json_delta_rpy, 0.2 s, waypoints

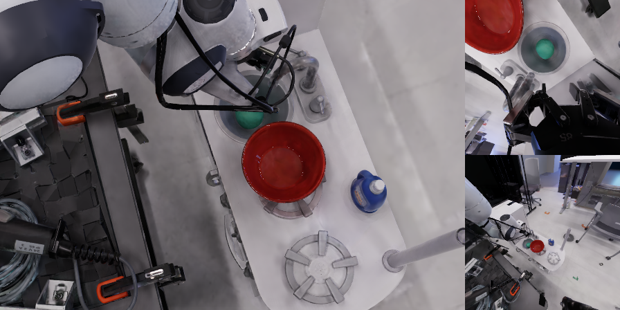R 575 248 124, 21 14 -97, -76 64 -7, 54. Camera 440 -183 1130, 6 25 -97, 97 -24 0

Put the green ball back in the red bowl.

{"arm": {"position": {"x": -21.6, "y": -38.7, "z": -28.3}, "rotation": {"roll": -1.3, "pitch": 7.5, "yaw": -17.5}, "grip": 0.77}}
